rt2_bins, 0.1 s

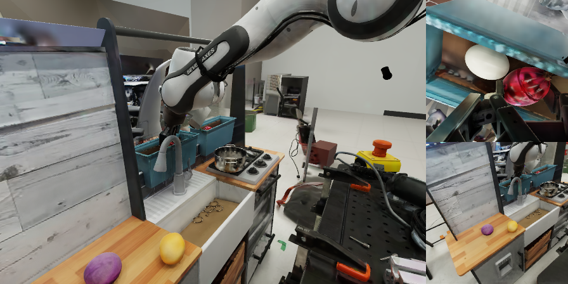R 867 -61 254, 38 -4 -92, -37 91 -19, 49. Camera 299 455 542, 55 -76 -34, -81 -58 0

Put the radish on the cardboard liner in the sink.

0 127 127 137 128 128 128 230
